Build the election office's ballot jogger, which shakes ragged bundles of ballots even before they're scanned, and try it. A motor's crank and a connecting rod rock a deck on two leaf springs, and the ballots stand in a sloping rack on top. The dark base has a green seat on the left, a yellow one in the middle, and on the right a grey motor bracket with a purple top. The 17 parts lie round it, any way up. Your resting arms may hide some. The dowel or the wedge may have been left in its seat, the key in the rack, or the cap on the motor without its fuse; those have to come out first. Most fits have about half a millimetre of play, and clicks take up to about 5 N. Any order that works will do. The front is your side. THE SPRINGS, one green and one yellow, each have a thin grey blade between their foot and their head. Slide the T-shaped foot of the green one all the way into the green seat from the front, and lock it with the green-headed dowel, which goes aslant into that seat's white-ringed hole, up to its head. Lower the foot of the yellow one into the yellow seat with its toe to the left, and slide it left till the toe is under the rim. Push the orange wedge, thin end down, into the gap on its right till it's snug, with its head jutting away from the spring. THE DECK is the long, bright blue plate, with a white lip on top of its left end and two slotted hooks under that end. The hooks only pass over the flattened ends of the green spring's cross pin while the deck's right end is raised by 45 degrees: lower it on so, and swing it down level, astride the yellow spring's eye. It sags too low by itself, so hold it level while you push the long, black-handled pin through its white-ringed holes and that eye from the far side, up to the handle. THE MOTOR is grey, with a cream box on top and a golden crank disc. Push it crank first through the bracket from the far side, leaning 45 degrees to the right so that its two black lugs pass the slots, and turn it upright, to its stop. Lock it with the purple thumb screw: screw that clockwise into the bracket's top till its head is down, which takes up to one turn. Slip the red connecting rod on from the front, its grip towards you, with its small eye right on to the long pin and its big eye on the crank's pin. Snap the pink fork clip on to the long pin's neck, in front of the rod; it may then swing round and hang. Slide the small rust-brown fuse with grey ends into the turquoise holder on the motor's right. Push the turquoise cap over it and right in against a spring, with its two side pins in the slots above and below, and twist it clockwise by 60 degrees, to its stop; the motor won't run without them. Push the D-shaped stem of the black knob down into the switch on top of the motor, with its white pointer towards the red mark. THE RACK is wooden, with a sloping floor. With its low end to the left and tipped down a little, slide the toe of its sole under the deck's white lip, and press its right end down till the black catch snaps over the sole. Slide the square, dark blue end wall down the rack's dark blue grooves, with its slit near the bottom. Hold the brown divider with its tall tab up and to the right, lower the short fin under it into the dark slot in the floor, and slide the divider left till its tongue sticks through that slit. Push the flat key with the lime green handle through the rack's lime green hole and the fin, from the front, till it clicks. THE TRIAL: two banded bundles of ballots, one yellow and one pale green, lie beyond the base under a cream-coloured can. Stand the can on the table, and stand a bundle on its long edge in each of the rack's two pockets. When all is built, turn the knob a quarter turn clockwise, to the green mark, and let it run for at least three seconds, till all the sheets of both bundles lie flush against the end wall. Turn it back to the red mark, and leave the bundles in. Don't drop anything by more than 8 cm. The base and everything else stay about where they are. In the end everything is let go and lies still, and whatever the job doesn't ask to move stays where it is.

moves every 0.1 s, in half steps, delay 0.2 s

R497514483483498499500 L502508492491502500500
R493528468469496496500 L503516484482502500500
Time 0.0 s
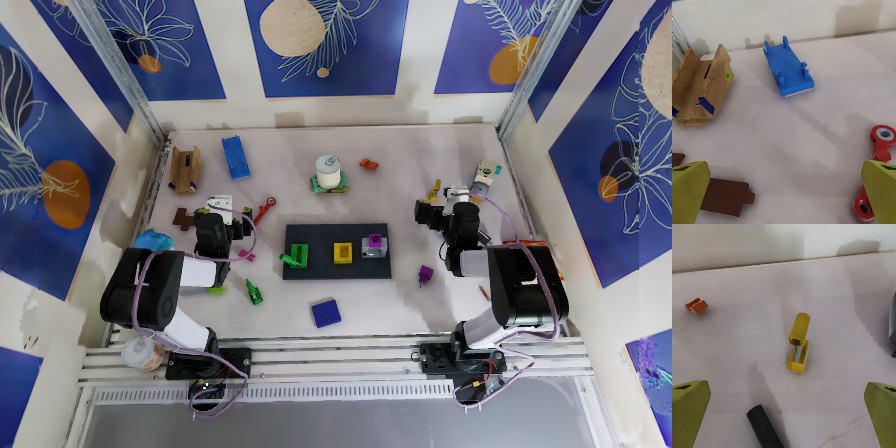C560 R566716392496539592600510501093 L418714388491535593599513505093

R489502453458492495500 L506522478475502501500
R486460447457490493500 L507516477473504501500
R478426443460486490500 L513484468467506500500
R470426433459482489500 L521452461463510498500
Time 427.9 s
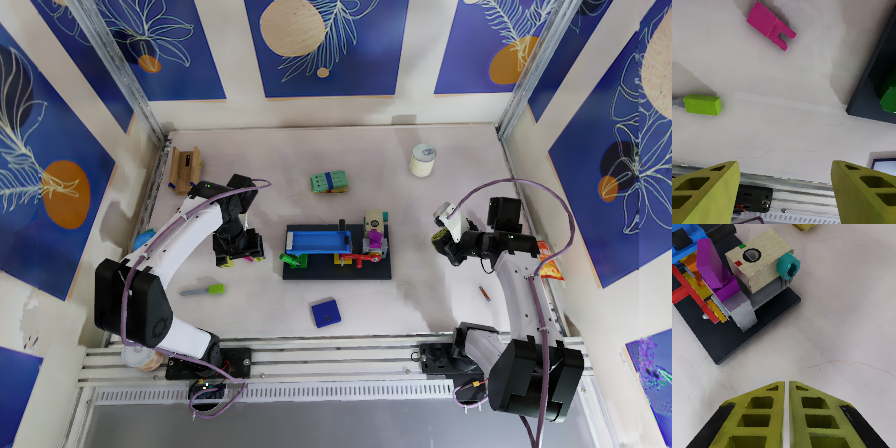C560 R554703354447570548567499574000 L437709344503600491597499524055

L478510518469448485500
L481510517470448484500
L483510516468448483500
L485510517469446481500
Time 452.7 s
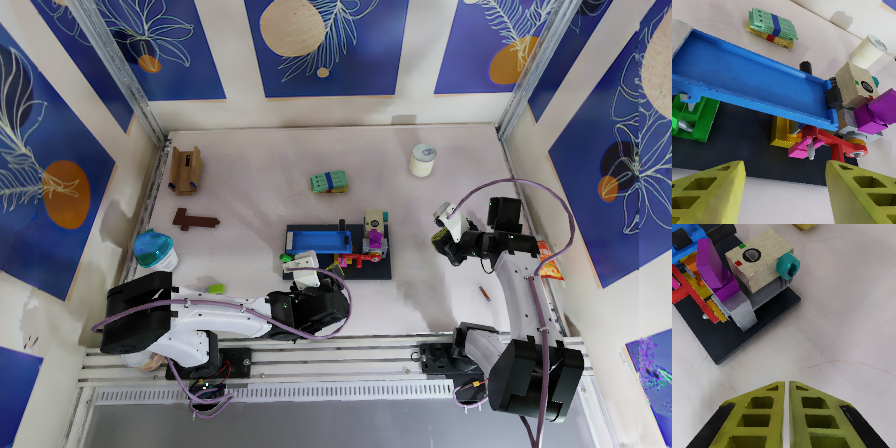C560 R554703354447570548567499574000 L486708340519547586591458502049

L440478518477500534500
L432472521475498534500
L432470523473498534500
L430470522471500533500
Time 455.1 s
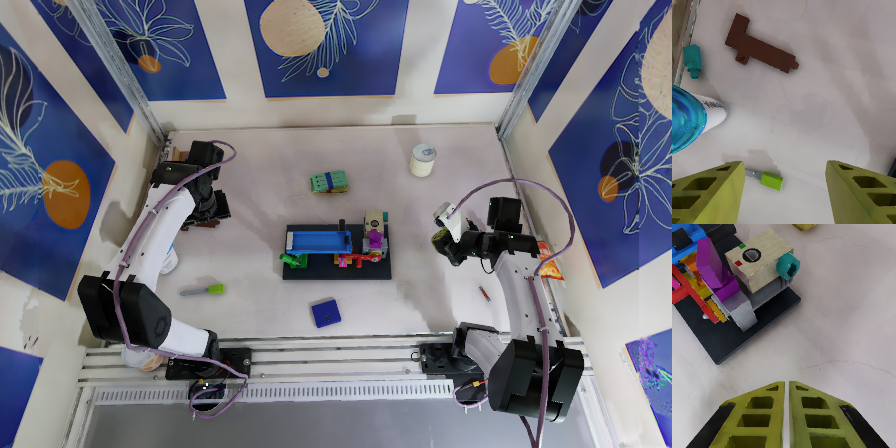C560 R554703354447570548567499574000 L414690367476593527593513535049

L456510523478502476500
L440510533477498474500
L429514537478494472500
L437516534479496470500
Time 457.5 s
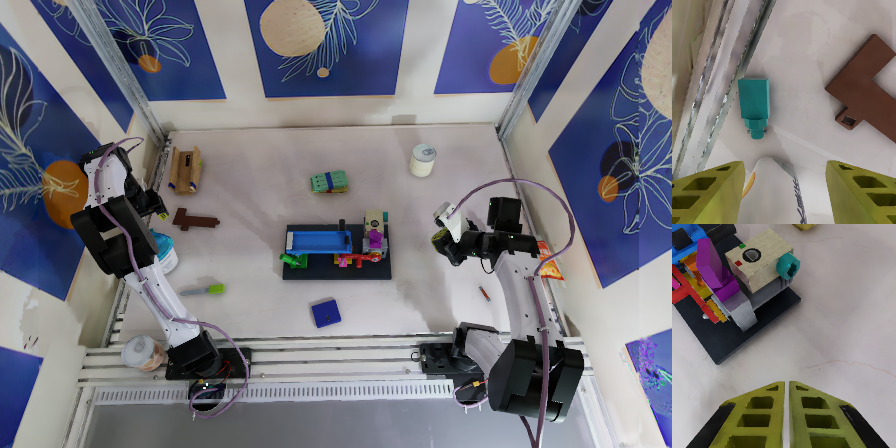C560 R554703354447570548567499574000 L367718377498600496586504551049

L489534495498504486500
L489536495498504486500
L486534496498502486500
L488532497498502486500
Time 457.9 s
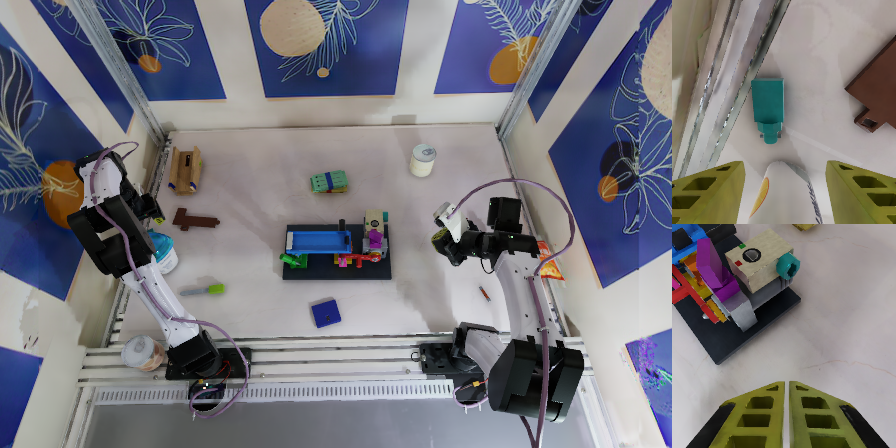C560 R554703354447570548567499574000 L364720375500600494586504550049

L488534497498502486500
L491530500498502486500
L490526502499500488500
L492524503501500489500
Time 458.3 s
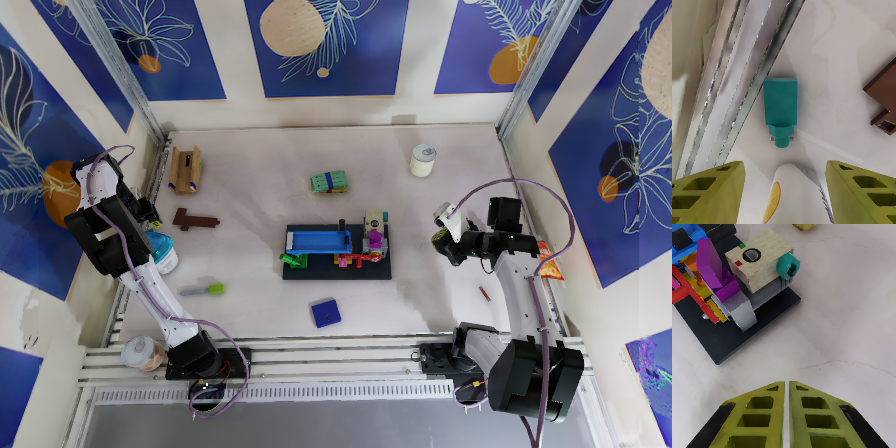C560 R554703354447570548567499574000 L362722373501600492586503550049

L494520504501500489500
L495518506501500489500
L497518507501500489500
L498518508501500489500
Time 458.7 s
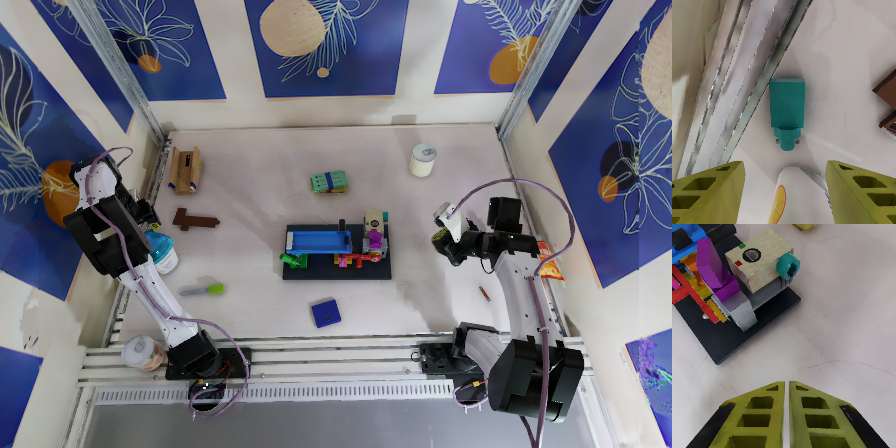C560 R554703354447570548567499574000 L361723373501600491586503551049

L499518506502500487500
L499518506502500487500
L501516503501500489500
L506510501500502491500
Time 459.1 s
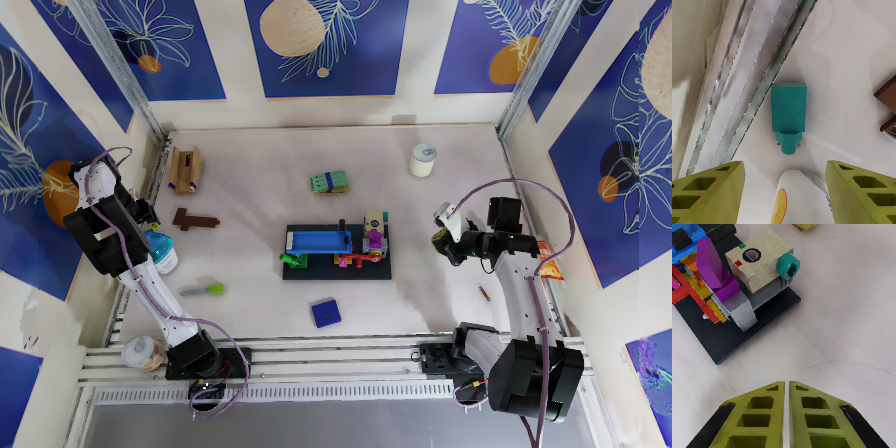C560 R554703354447570548567499574000 L360724373502600491586503551049

L508500502
L506496501
L505498498
L504500495
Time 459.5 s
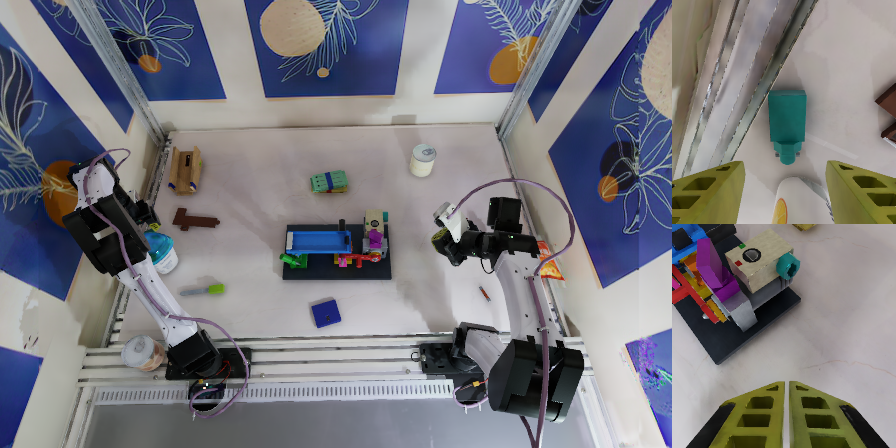C560 R554703354447570548567499574000 L360725374506600492586499550049

L502502496
hold
hold
L497506501501500503500
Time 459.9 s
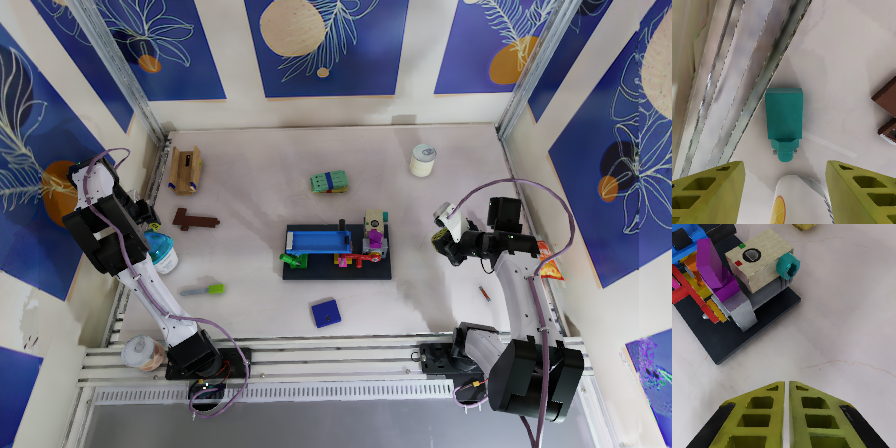C560 R554703354447570548567499574000 L360725374506599492586498550049

L496510503
L496522505503500504500
L496532505
L494542504
L494542504
L493536506
L493534506
L493532506504498502500
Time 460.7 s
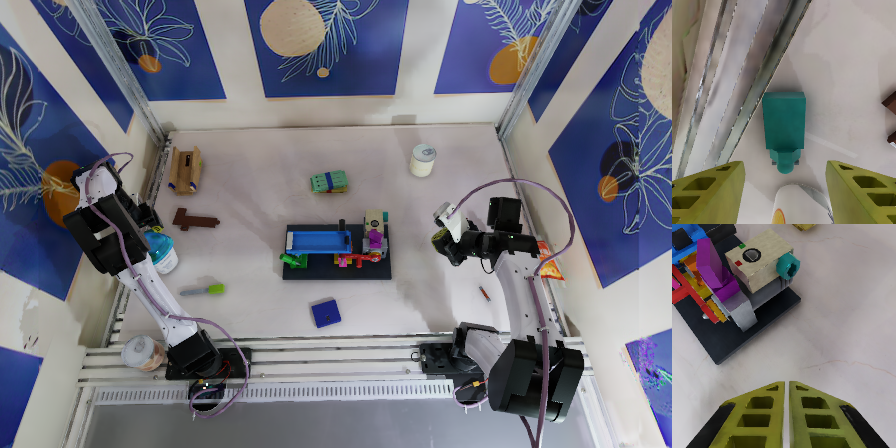C560 R554703354447570548567499574000 L361729373507599492586498550049

L494532504
L496532500
L498532499
L498526499502498501500
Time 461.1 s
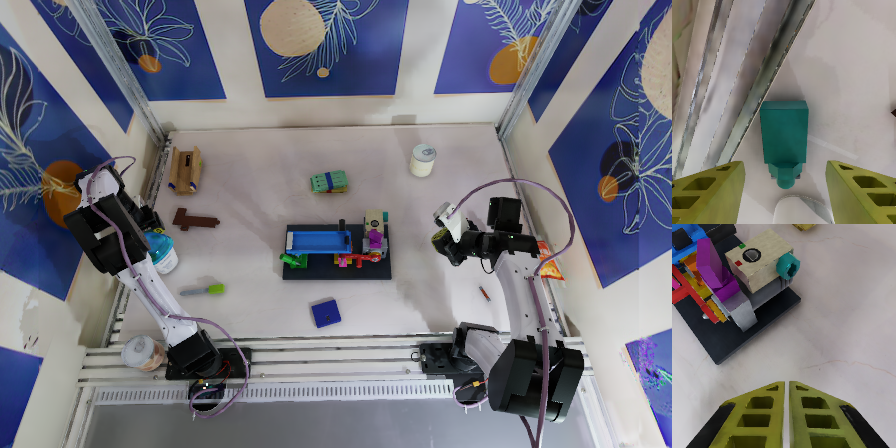C560 R554703354447570548567499574000 L361732373507599492586498550049

L497522501
L496518500
L496516500
L496516500
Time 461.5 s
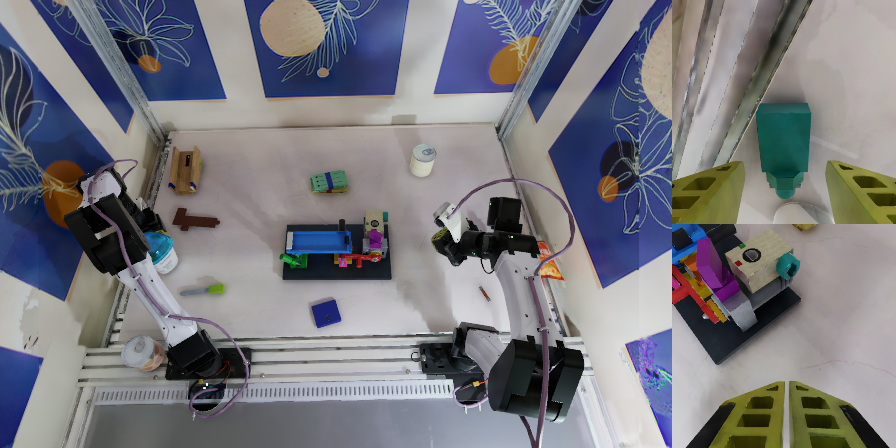C560 R554703354447570548567499574000 L361733372507599491586498550049

L495514502
L495514502
L497510501
L496506503
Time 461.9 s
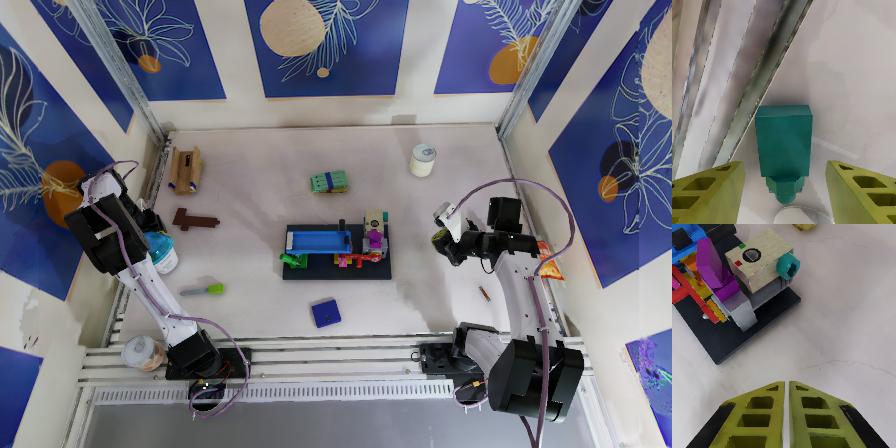C560 R554703354447570548567499574000 L361734372507599492586498550049

L499504502
hold
hold
L499502502500500500460
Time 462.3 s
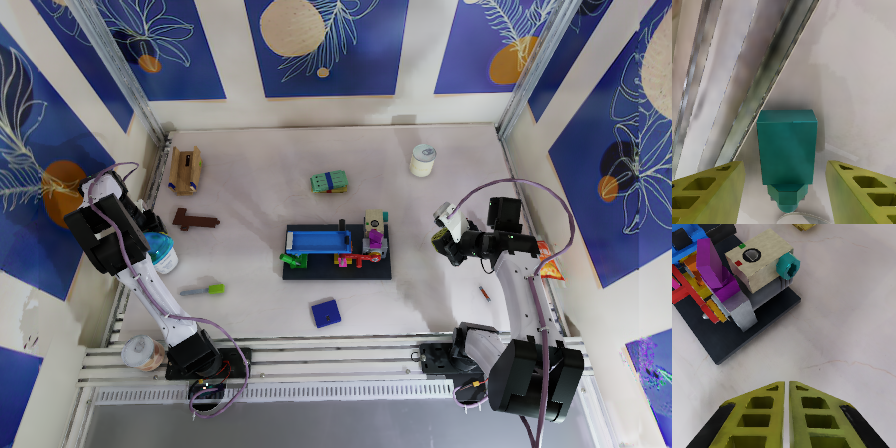C560 R554703354447570548567499574000 L361735372507599492586498550049

L499502502500500500460
L503500504500500500470
L504500502498500499475
L504500502498500499475
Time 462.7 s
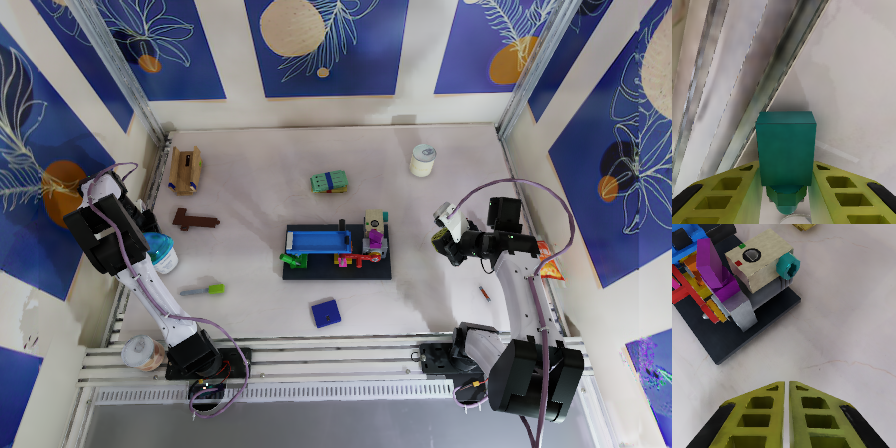C560 R554703354447570548567499574000 L360735372506600492586499551025

L502500501498500499475
hold
hold
hold
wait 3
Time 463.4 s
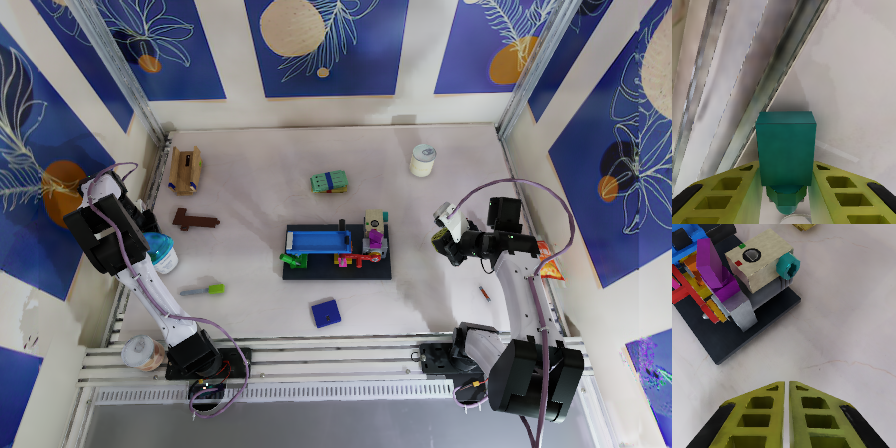C560 R554703354447570548567499574000 L360735372506600492586499551025

hold
hold
R514506489495500496537 L504494500
R528512478494502490537 L512486499
R552518465491506487524 L513472502
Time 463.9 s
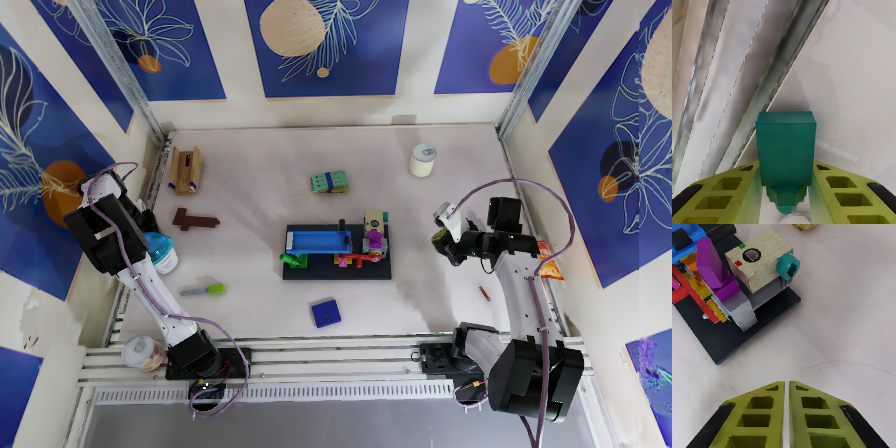C560 R554703354447570548567499574006 L360735372506599492586499551025

R570520456489510481500 L514458502502500501490
R560518458489508481500 L516454503
R561516456489508481500 L520444509505500503490
R566516454489508481500 L524432516508498506490
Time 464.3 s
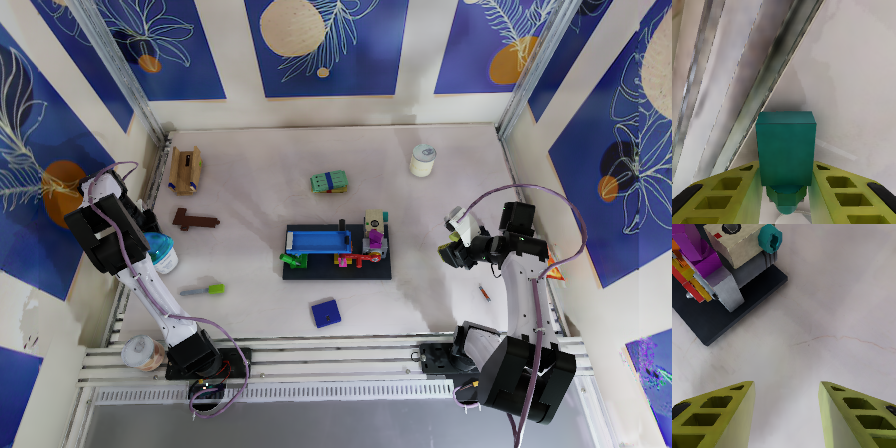C560 R563705351454574550572498569036 L361735372507599491586498552025

R572512457488512483500 L525426518510498507490
R571514449488510483500 L533416524514498509490
R566516445487508485500 L539406530517498510490
R559518446486506487500 L538404531519498511490
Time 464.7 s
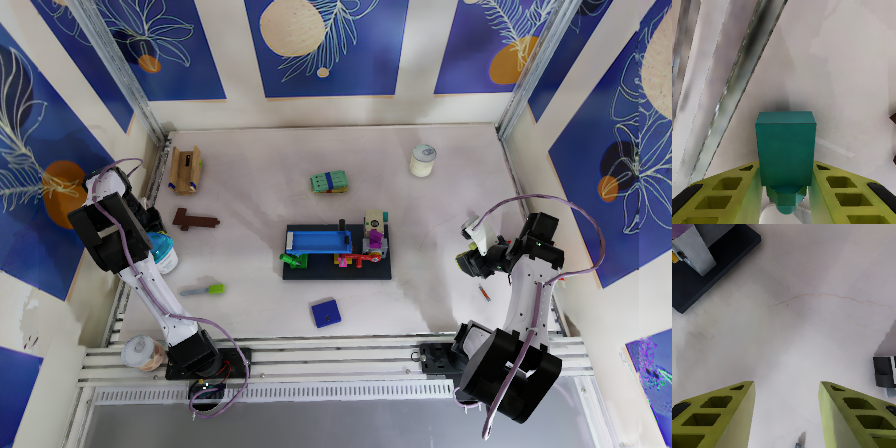C560 R575707346465579551578494563036 L364734374508599490585498552025

R549524439485506490500 L544404534519500511490
R542532431483504494500 L546408533519500511490
R536534429484504497500 L545414530519500511490
R530544423482504500500 L552414531523506509490
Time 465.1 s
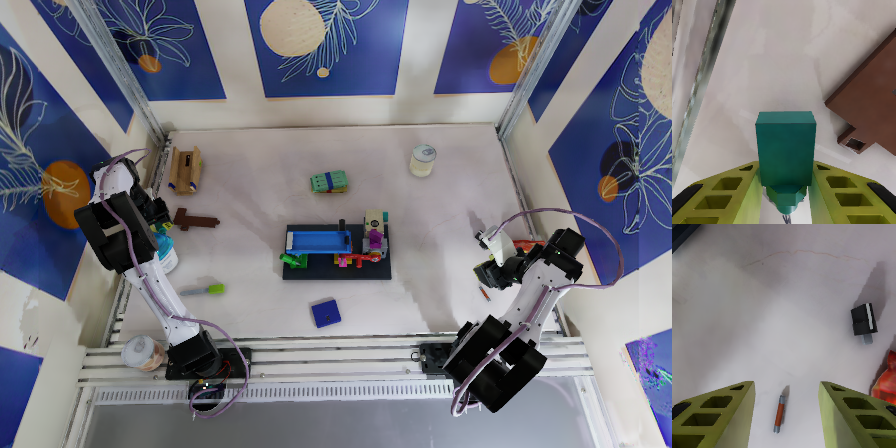C560 R586709340476583551583490555036 L370728378505600494585498552025

R521552419482506505500 L555416533526512506490
R515552421483506507500 L554422530525514503490
R512554428486508511500 L554434526526518501490
R510556436489512515500 L552446520524522500490
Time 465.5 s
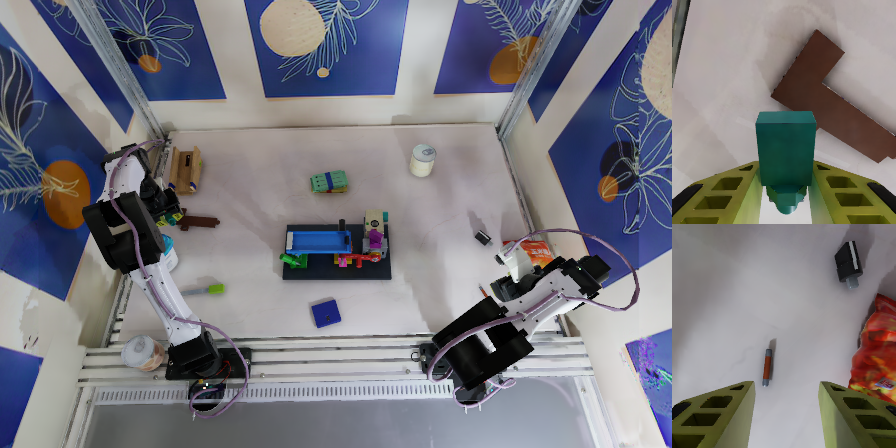C560 R596714330485585550588488547036 L379722383504600500587497548025

R496558458490510515500 L554452517525524499490
R486554482493506514500 L554454521527528499490
R479540497495498511500 L568452524532536498490
R476532500495496511500 L581452525535542497490
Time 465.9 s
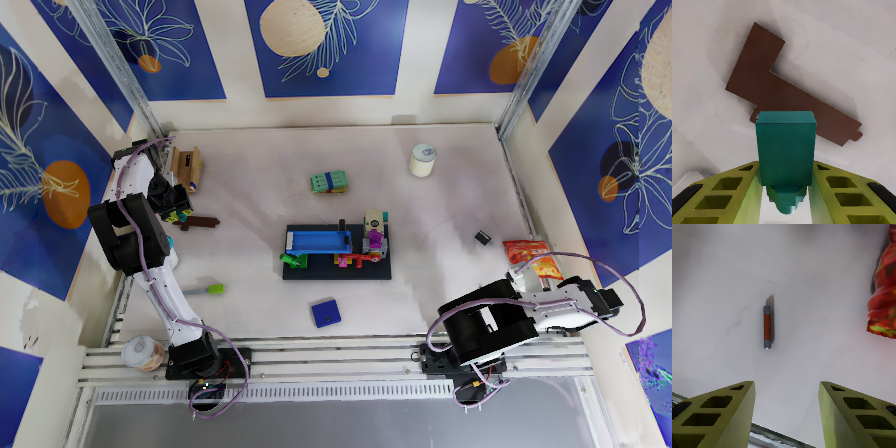C560 R600721321486587548592494538036 L387720385507600504591492541025

R476522500495496511500 L571450523532538498490
R477518498495498511500 L575450524535540497490
R480514495495500511500 L578452526536542495490
R480512495495502511500 L568454521533538496490
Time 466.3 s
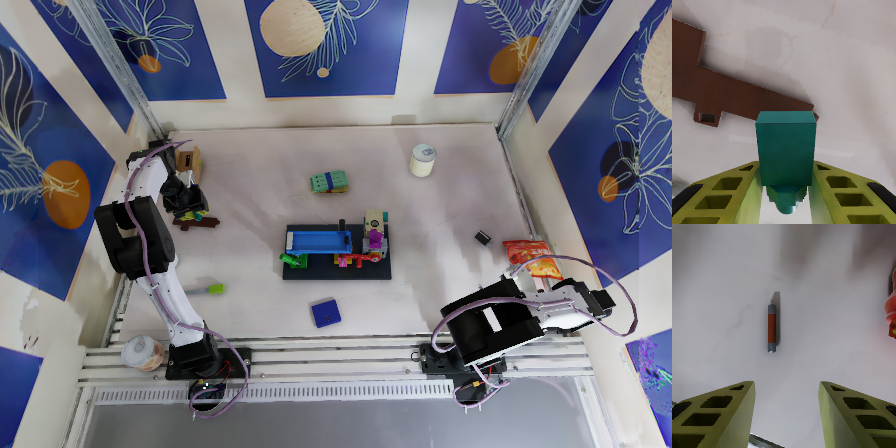C560 R599725322485587547592494540036 L399720386513599509595485526025

R480512495495502511500 L575452524536540495490
R480512495495502511500 L581452525537544493490
R483510494496500509500 L569452522534538494490
R489506495497500507500 L577450524537540493490
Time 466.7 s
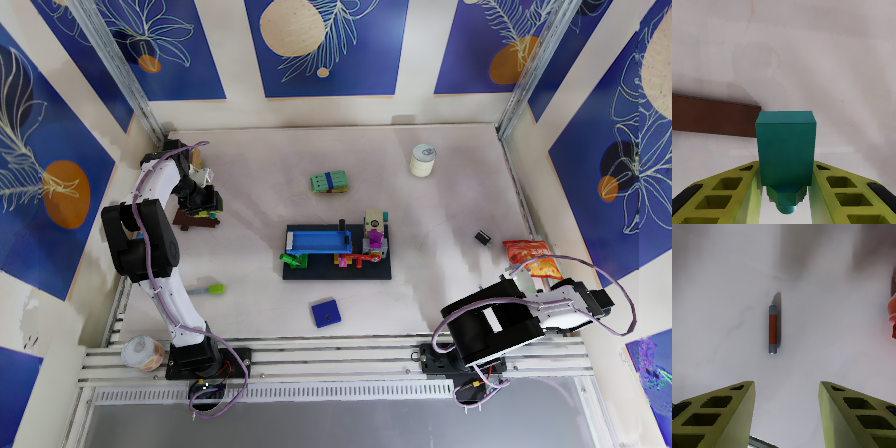C560 R598725322484587547592495540036 L410720387519597513597480509025

R491504496 L582450523539542492490
R493502497 L570450520537538493490
R495500497 L577448524538540489490
R495500497 L583448526541542488490
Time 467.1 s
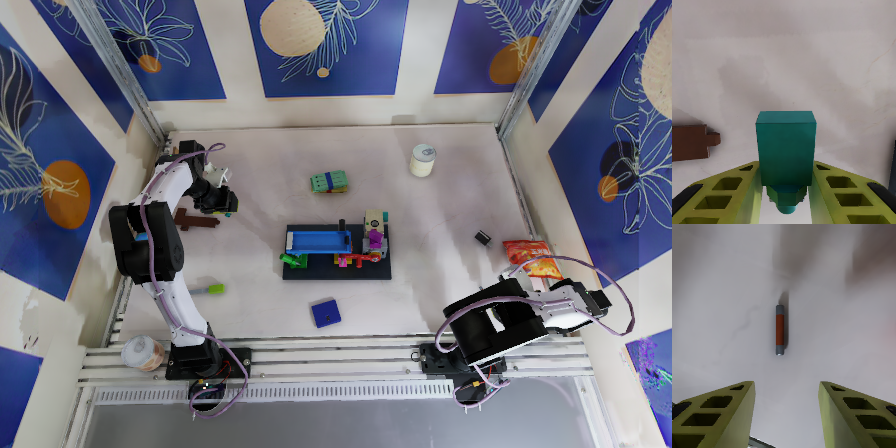C560 R597726322482587546592498540036 L421720389526595516596475491025

R495498497 L569450522537536491490
R495498497 L581448521538540489490
R496498498 L585444522541544488490
R496498498 L572446521538538489490
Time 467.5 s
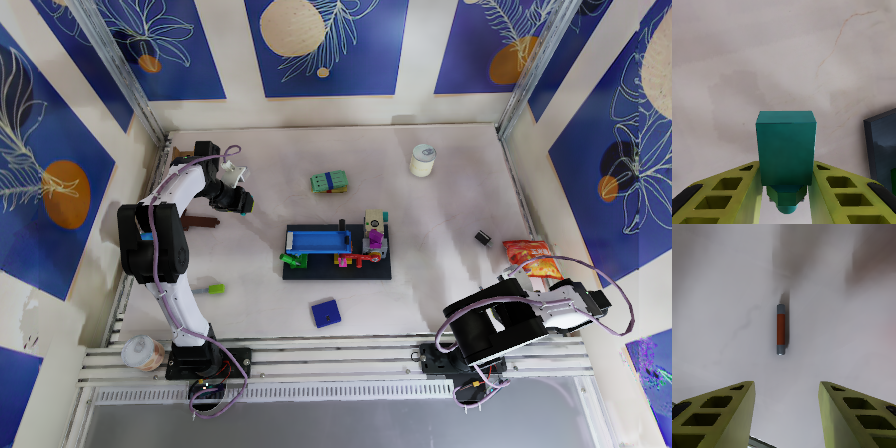C560 R597727321482587546592498540036 L432720390534592518592471474025

L580446518539540488490
L586450519540542486490
L574452517537538487490
L583452517538540485490
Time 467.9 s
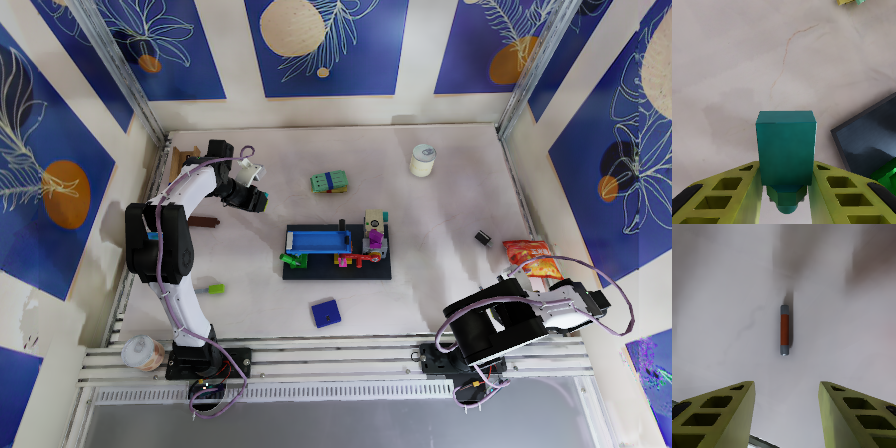C560 R597726321481587546592500539036 L443718392542589519585470457025

L586456519538544485490
L572460516536538486490
L583464517536540486490
L587466522536542484490
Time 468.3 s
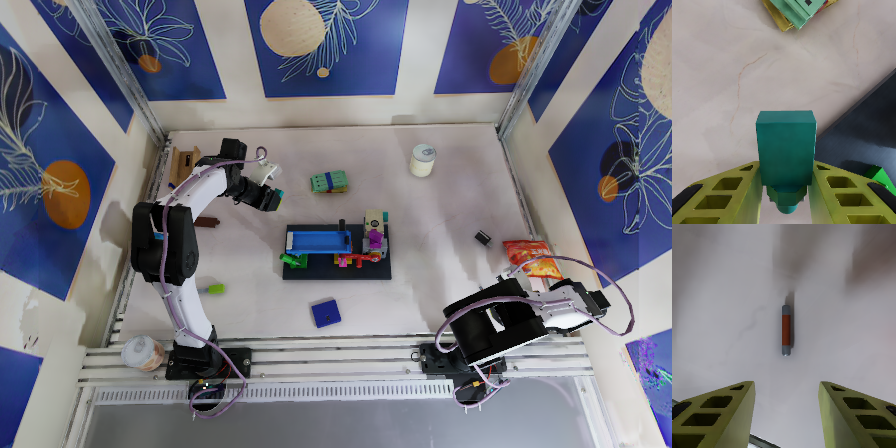C560 R596726321480587545592500539036 L454716392550584520574470440025

L576468523534536485490
L584462524537540482490
L590452530541544480490
L578448531540538481490
